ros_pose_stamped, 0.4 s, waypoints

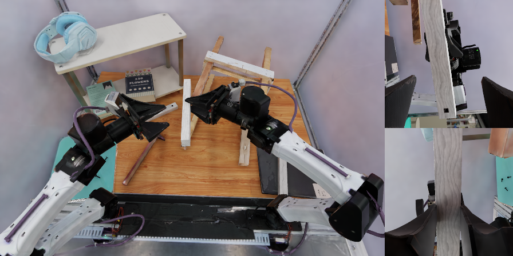R 257 17 352, 55 82 -13, -8 -11 -99, 30. L 193 101 368, 66 -75 7, -6 4 100, 80. Camera -173 15 846, 57 -1 -82, 3 -100 3
right_pose: {position: {x: 0.2570, y: 0.0170, z: 0.3524}, orientation: {x: -0.720, y: 0.220, z: -0.190, w: 0.631}}
right_gripper: {position: 0.0299}
left_pose: {position: {x: 0.1929, y: 0.1010, z: 0.3682}, orientation: {x: 0.642, y: 0.235, z: 0.265, w: 0.680}}
left_gripper: {position: 0.0801}

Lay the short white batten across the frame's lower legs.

right_pose: {position: {x: 0.2565, y: 0.0221, z: 0.3697}, orientation: {x: -0.683, y: 0.212, z: -0.208, w: 0.667}}
right_gripper: {position: 0.0000}
left_pose: {position: {x: 0.1919, y: 0.1019, z: 0.3691}, orientation: {x: 0.641, y: 0.234, z: 0.266, w: 0.681}}
left_gripper: {position: 0.0806}
